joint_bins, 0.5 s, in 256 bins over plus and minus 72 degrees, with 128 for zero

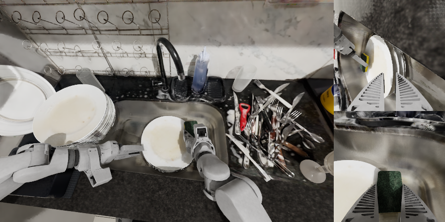R joints -61 -40 -39 -90 63 -40 -26, 668 -200 61, 68 11 -72, 17 -99 0, 64. L joints 64 41 32 -92 45 -37 -46, 538 40 115, 32 -61 -73, -34 65 -69, 29. Camera 406 -132 717, 49 9 -87, 9 -99 -6

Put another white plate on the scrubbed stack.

128 128 128 128 128 128 128 126 124 120 134 140 138 128 135 64
